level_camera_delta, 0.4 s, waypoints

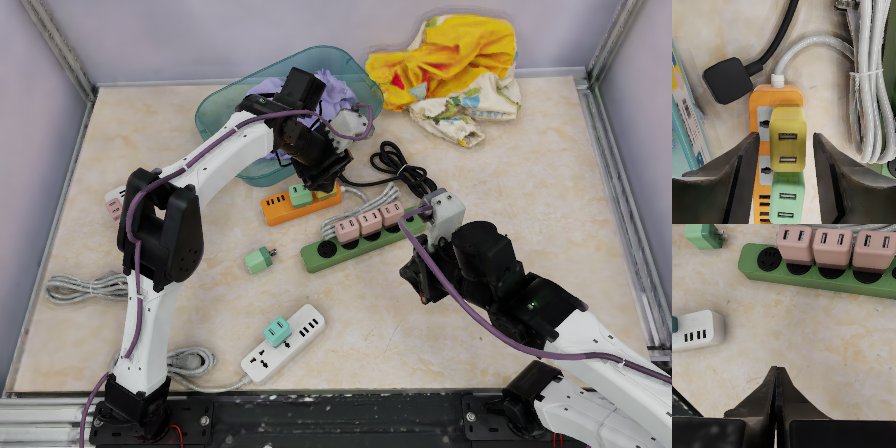R 75 797 371, -59 52 61, 79 26 55, 0. L -59 868 601, 50 85 19, 37 0 -93, 40. Camera 951, -4 87 50, 100 5 0

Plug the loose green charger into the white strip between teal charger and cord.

R500500500 L493442474508498480501
